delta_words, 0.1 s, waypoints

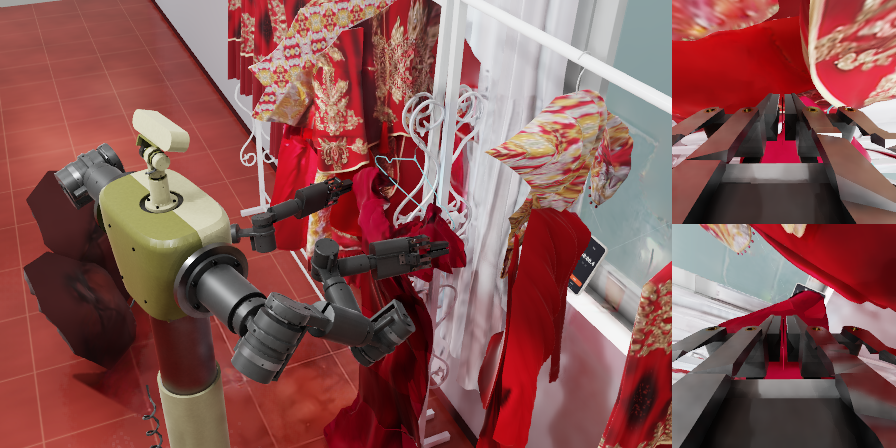R 280 1140 1554, 92 6 38, 8 93 -35, 6. L 33 1180 1933, 72 10 69, 20 -98 -7, 6. Base. Camera 2298, 0 56 83, 100 0 0

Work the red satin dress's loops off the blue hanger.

R right 9 down 1 away 6 tipaway 1 close 6 L right 9 away 7 tipaway 0 close 6 B500500500
